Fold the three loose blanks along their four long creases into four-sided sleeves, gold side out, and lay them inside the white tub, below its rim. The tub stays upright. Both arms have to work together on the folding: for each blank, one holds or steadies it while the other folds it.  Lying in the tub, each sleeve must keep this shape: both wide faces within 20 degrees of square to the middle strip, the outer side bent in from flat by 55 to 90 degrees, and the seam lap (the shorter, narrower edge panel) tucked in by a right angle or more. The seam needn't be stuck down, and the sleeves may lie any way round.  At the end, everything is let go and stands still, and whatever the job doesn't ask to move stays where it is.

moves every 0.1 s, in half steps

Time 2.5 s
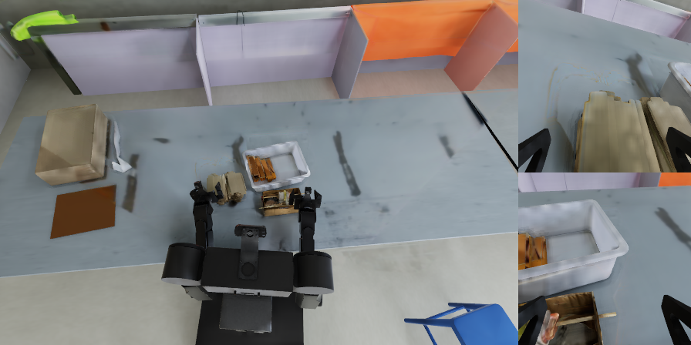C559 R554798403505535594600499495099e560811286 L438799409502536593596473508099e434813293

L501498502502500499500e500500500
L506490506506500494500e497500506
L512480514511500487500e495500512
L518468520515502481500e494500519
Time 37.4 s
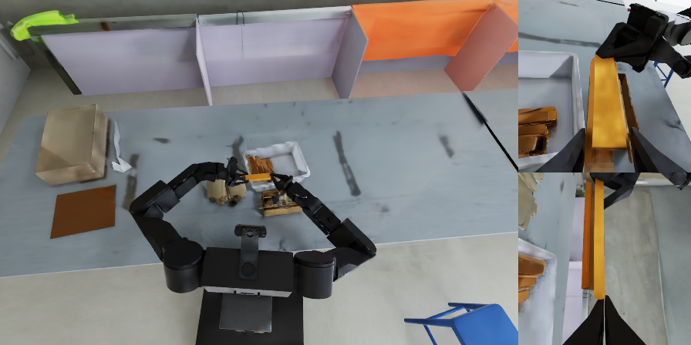C559 R512773410424500565500400500001e606774327 L487775405594535500507481402038e383751359

L497510504
L497506506
L498506505
L497506506
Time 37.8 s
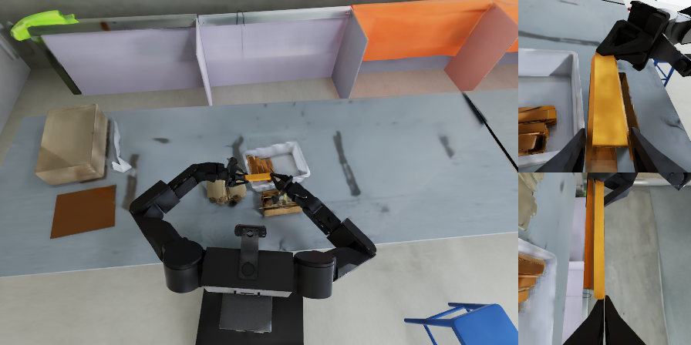C559 R512773410424500565500400500001e606774327 L486776405594535500508481402038e383752359

L497504504
hold
hold
L498500501500498500486
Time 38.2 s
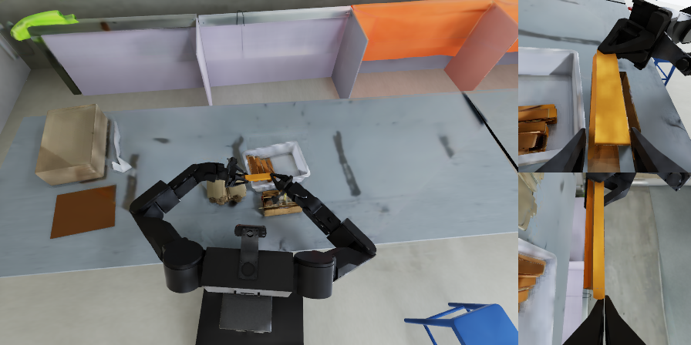C559 R512773410424500565500400500001e606774327 L486777405593535501508481402038e383752359

L496500502500498500486
L497498499502500499493
hold
hold
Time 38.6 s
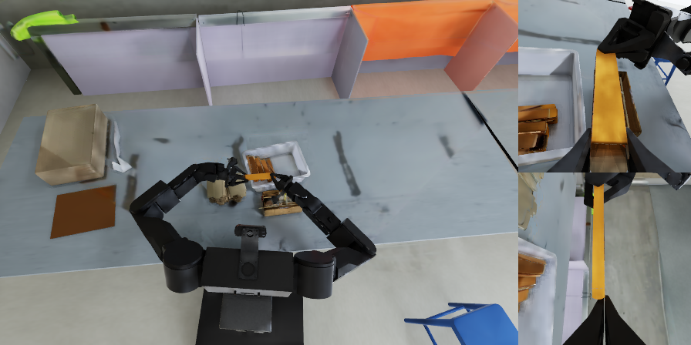C559 R512773410425500566500400500001e606774327 L486777406593536501508481402027e383752359

hold
L499500498500500500517
L499502498500500500517
L499500498500500500511
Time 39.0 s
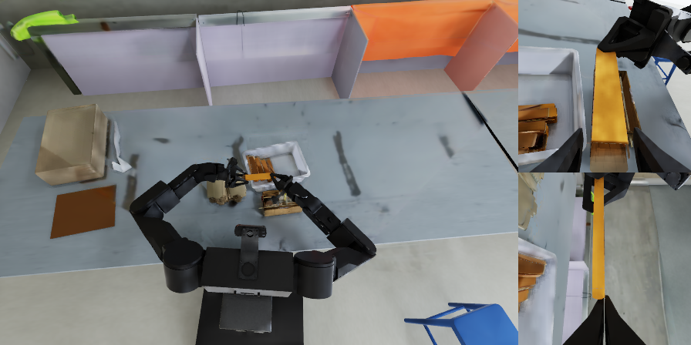C559 R512773410424500566500400500001e606774327 L486777405593536501508481402043e383752359

hold
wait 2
L486496499
L474494498
L469494501
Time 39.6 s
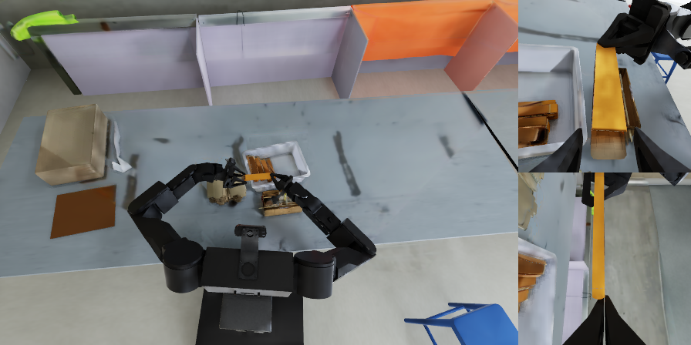C559 R512773410424500566500400500001e606774327 L483777405593537501508481402043e381751358

L482492501
L489490501
L489488501
L483490502
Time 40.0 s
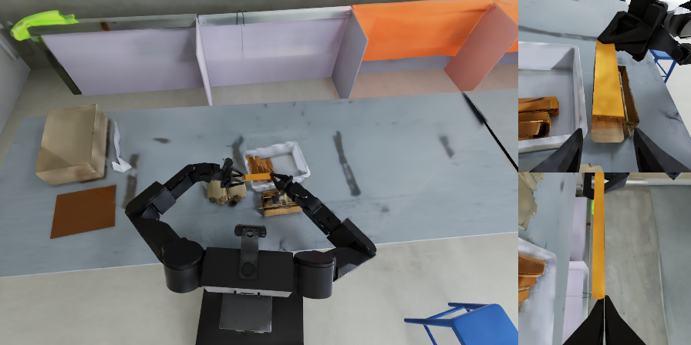C559 R512773410424500566500400500001e606774327 L481777405593537500508481402043e380750356

L481488503
L481488503
L486488503
L491490505
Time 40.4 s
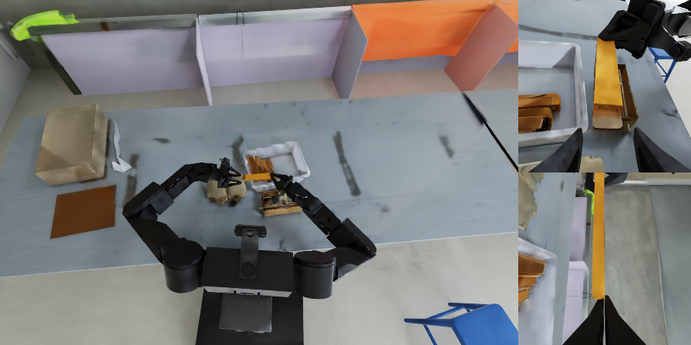C559 R512773410424500566500400500001e606774327 L478777405593537501508481402043e378749355

L497490504
L498492505
L498490505
L498492505
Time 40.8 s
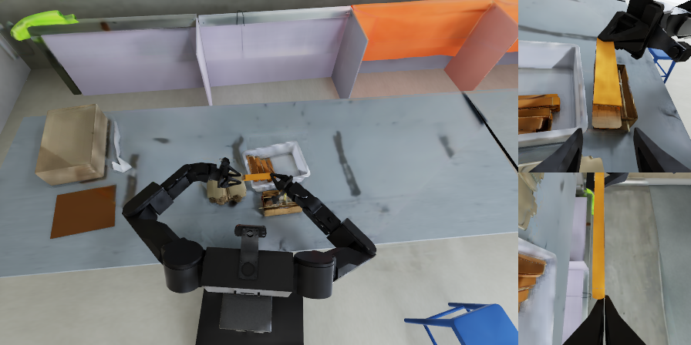C559 R512773410424500566500400500001e606774327 L478776405593536501508481402043e378749355

L499492503
L499496503
L499496503
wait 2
R515498508488510507500 L492492502494486494500
R532496512476522511500 L483486502487472489500
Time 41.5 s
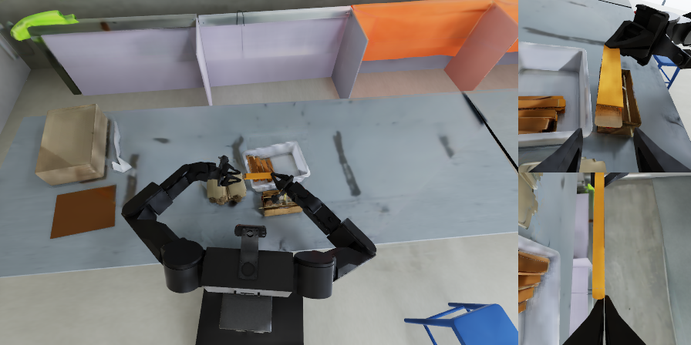C559 R514774412428503570503400507001e606774327 L477774407594533508516478404043e377749354

R532492512475526513500 L481492490486470487495
R522496506475524513500 L488506482484472488495
R508506507474524514500 L501508486483472486493
R496504509476524515500 L504512491485472485500
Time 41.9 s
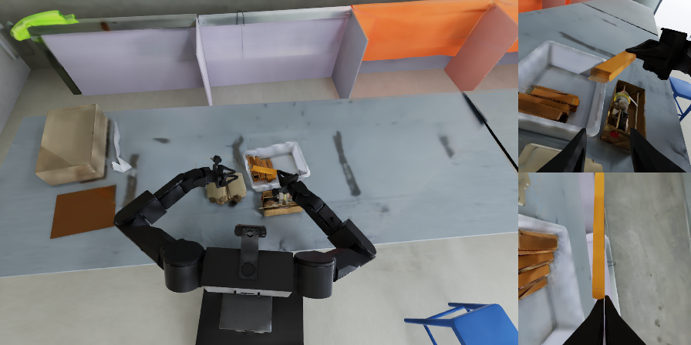C559 R521775416444512582513404524001e605775326 L473773409592527528537466413036e371751346

R484502509476524518500 L508518493485472485495
R485506506474524519500 L507522496483472486500
R489504508476524518500 L507520496485472485494
R490506510475524516500 L507518496485470485500
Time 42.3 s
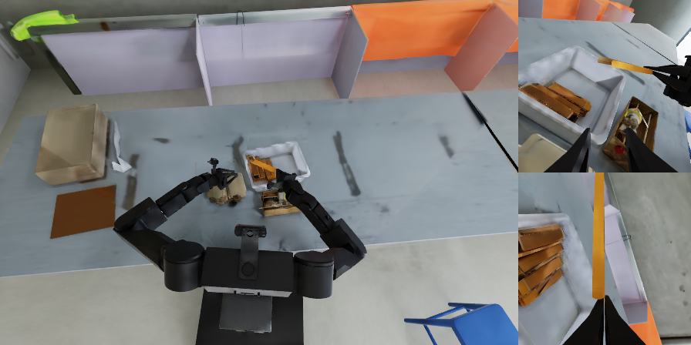C559 R520777419459524588529412537001e599781328 L472777413585522549553454429028e371756342

R490506510475524516500 L511520494482472485494
R491506512476524518500 L517518493484474484500
R492506515475524516500 L523516496486472483495
R494510519473526517500 L525516496485474481500
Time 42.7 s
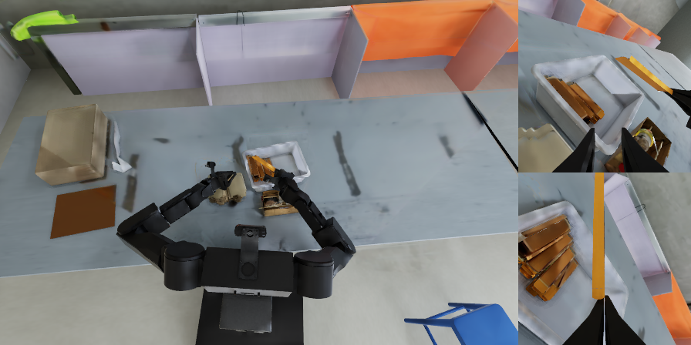C559 R519778420471535589543422545001e591786331 L470780416573521565563443447022e372761340

R496510523473526517500 L524514494484476479495
R496506523475526516500 L520514498485472481500
R498502526476528515500 L520514498486474478495
R498504526477528517500 L525514496487476475500
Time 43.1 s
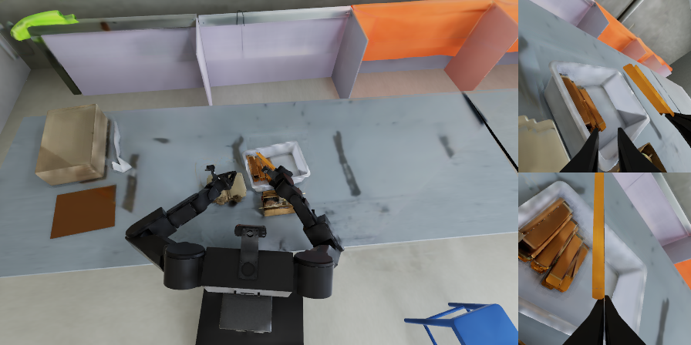C559 R520782423486552584561437549001e580791335 L470783418558519579564429470015e378770339

R500514530482532512500 L518516499487474475495
R504522532484536509500 L518516499487474475500
R506528536487538505500 L517516502487472475500
R506530536489538504500 L519516501486474474500
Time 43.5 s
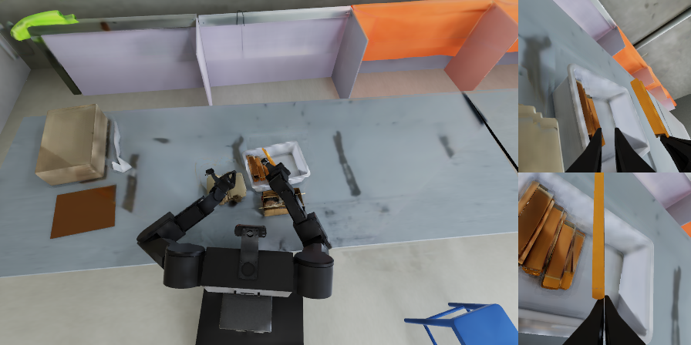C559 R522787428504561579575446537001e569794339 L470786421542519589557418490011e386780337

R508534536488538502500 L519516501486474474500
R507536535486538503500 L513518502485472476500
R507536535486538503500 L514518504485472476500
R507534535488538502500 L514520504484472475500
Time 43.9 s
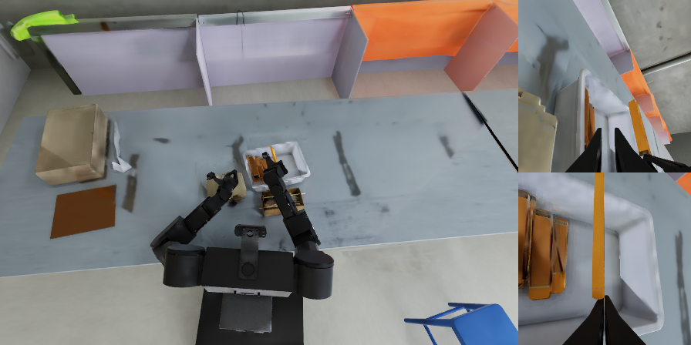C559 R524794434524567570584449519001e557794343 L470788422526522594543410509011e397790335

R509536534488540502500 L513524507482472476490
R509538534486540503500e432486530 L507532510480472479490
R501526522489522501500 L504540516474474482500
R494512510495506503500 L502544520469474485500
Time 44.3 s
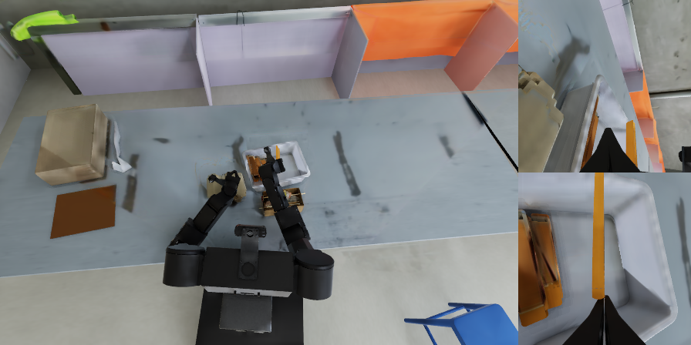C559 R526800438537571559587451505001e548793347 L469791425513531594530408526000e408798334

L501546522468474488500
R502496504 L504540525470476487500
R504496503 L504532528473480488500e594518513
R504496503 L504530528475480488500e591512512
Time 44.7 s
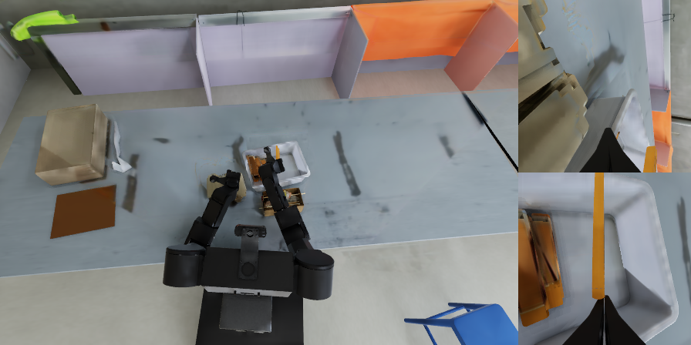C559 R525800438537572559587451505001e548793347 L467801428500550586518415550000e423802335

R501496502 L511520517485488490500
L514522508491496496500
R501496502 L506524503493496499500
L507520501493498499500
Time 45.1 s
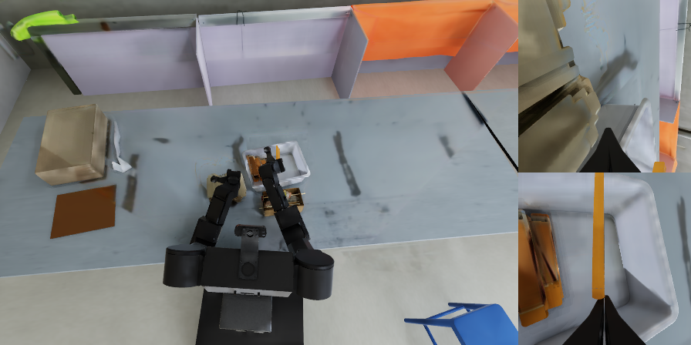C559 R526800438537572559587451505001e548793347 L467805430496557582512419557000e430803335

L517514493
L518508488e525510487
L519510485e525510484
L521512480
